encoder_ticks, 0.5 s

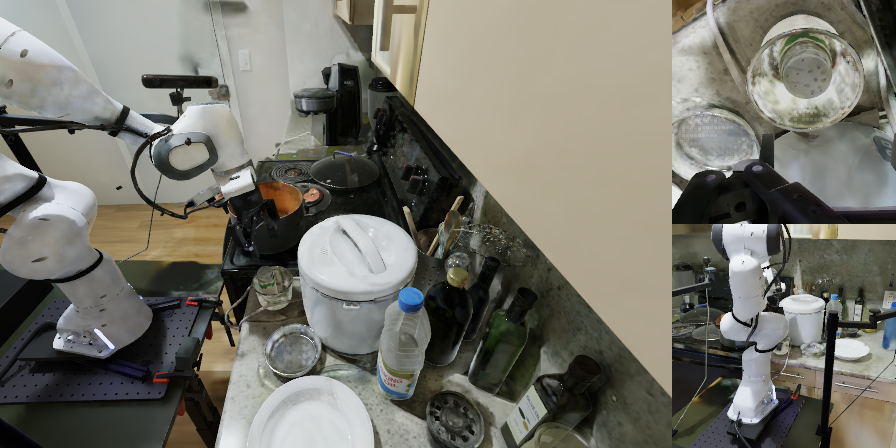R joints 18 -27 -3 -160 -23 141 59, 394 75 133, 23 -15 -96, 47 88 -2, 72. Camera 556 -519 639, 2 80 -59, 100 -2 0
2257,1739,2010,229,1791,3656,2715,72

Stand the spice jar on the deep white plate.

2274,1733,1972,191,1820,3688,2662,72
